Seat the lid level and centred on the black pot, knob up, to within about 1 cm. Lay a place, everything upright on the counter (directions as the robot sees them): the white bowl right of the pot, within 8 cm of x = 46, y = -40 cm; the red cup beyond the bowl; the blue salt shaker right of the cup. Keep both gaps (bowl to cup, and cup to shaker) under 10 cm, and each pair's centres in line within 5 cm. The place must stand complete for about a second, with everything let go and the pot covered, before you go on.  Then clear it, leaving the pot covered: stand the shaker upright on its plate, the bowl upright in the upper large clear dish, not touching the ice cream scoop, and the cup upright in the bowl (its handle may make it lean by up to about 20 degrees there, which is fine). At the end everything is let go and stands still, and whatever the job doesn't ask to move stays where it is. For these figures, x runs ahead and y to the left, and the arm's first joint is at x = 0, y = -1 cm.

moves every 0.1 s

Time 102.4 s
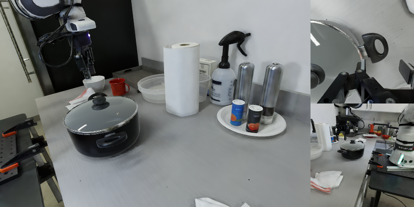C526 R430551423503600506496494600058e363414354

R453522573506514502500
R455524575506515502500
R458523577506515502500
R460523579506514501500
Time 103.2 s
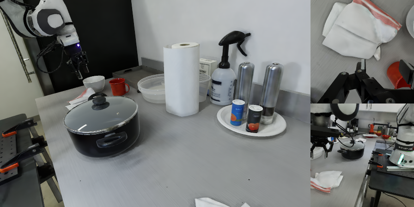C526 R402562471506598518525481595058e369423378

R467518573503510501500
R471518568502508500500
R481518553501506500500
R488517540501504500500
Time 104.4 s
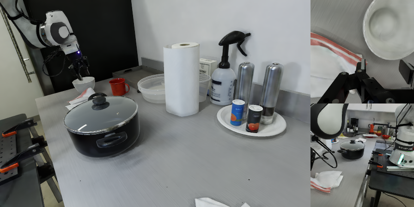C526 R391572496508598521535478591058e368435397

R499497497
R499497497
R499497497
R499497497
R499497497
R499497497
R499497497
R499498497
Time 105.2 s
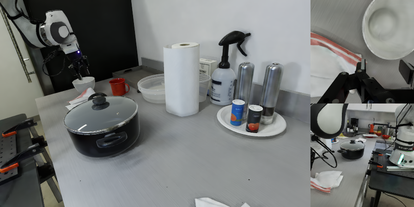C526 R391571496508597521534478591058e368435396

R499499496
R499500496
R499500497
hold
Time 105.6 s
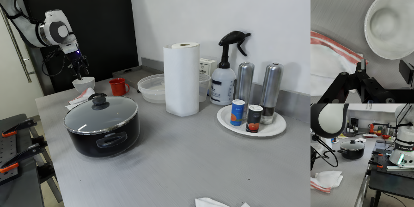C526 R391571495508598521534478592058e368435396

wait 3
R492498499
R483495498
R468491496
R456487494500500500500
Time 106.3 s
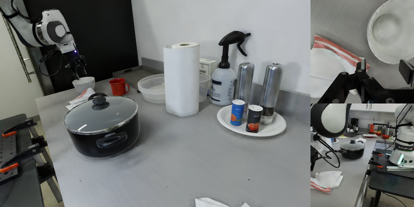C526 R386570495507598521532478592058e366433395

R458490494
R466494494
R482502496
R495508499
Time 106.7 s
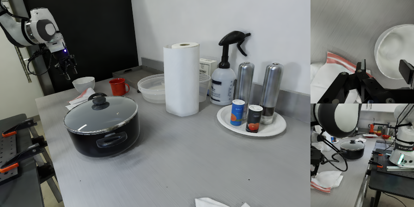C526 R375568493506598520531479593058e361431394

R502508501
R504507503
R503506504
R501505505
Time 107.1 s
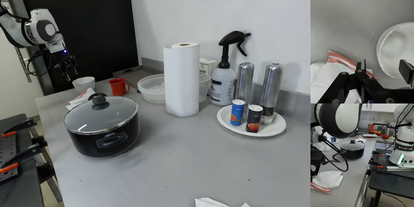C526 R376569492507598520532479592058e361431394

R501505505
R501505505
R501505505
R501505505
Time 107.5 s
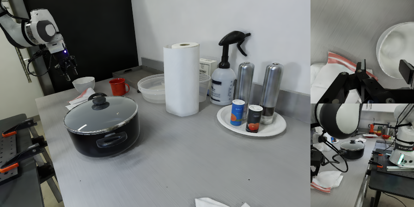C526 R376569493507598520533478592058e361431394

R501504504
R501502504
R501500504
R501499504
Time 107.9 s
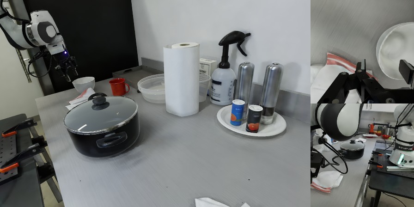C526 R376570493507598521533478592058e361432395

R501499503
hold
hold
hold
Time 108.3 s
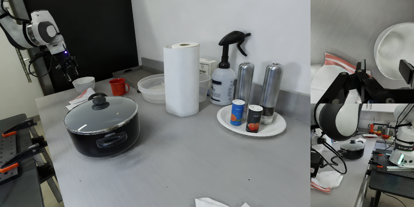C526 R376570494507597521533478592058e361432395

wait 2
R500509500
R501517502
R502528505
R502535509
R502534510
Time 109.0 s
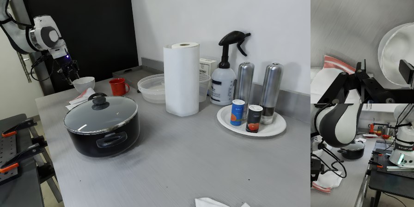C526 R376577494508598520533479592058e361436399

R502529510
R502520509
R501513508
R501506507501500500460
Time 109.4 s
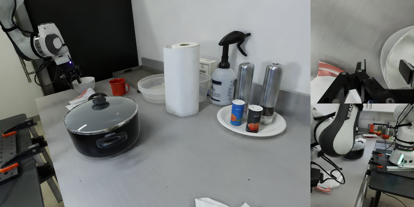C526 R377584496507598519533479592057e362441403

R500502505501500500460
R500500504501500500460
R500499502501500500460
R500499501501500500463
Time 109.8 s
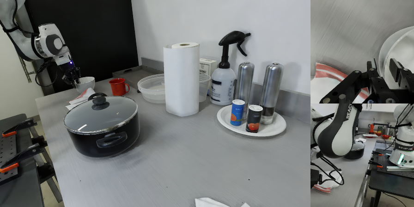C526 R377584496508598520533479592024e362441404

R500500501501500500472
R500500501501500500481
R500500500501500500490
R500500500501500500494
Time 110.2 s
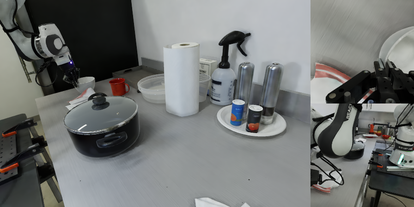C526 R377584497508598520533479592007e362441404

R500500500501500500494
R500500500500500500494
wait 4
R499490499
R499480499
R499472499
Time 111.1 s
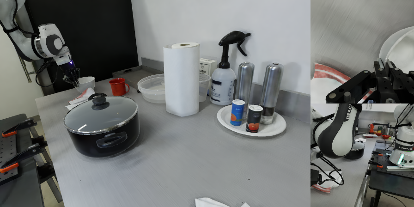C526 R377584497508598521533478592007e362441404

R499463499
R499461498
R498463496
R497471494
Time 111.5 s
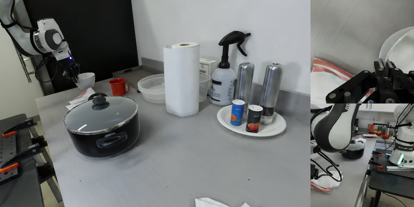C526 R378578498509597521533477592007e362439402

R496478493
R495484492
R495486492
R495486493
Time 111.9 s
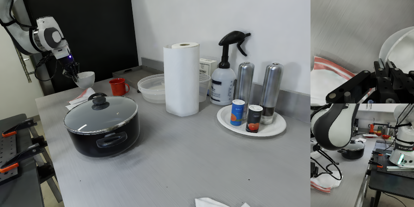C526 R378577498509597521533477592007e361437401

R495485494
R496486495
R497489496
R499494497
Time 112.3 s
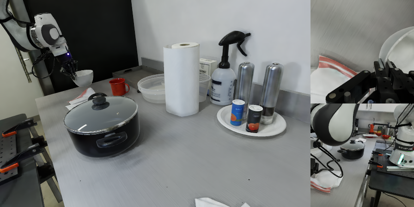C526 R377573497508598520533478592007e361435399

R501499498
R502502499
R502504501
R501503502
